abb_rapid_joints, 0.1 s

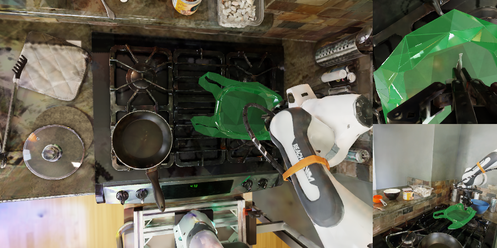R joints -23 4 -4 -130 1 134 -88, 466 -238 106, -1 1 -100, -86 51 2, 6. Camera 452 209 770, -1 -21 -98, 0 -98 21
MoveAbsJ [-23.2,4.4,-3.9,-129.7,1.0,133.5,-88.0], vmax, fine, tool0;
g_MoveTo 5.8;

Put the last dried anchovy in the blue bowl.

MoveAbsJ [-23.0,-1.7,-3.8,-128.5,0.1,127.2,-86.7], vmax, fine, tool0;
g_MoveTo 0.0;
